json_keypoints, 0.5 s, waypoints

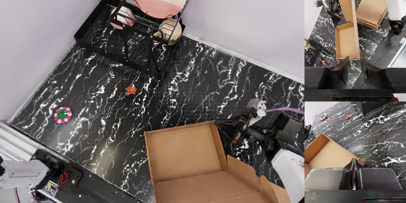R 403 -145 79, 14 97 -20, 92 -20 -34, 0. L 60 -75 301, 61 -57 -56, -79 -50 -35, 29. Camera 146 -20 750, 31 17 -94, 45 -89 -1
{"right": {"points": [386.4, -261.7, 103.5, 393.8, -143.3, 82.3, 412.2, -147.4, 75.6]}, "left": {"points": [-12.4, -6.9, 368.3, 40.6, -87.3, 292.6, 79.8, -62.7, 310.0]}}

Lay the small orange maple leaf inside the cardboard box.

{"right": {"points": [384.2, -261.1, 93.8, 392.8, -143.8, 68.1, 410.9, -148.4, 60.9]}, "left": {"points": [-10.7, 30.5, 353.1, 25.0, -59.1, 269.9, 93.8, -15.5, 296.5]}}
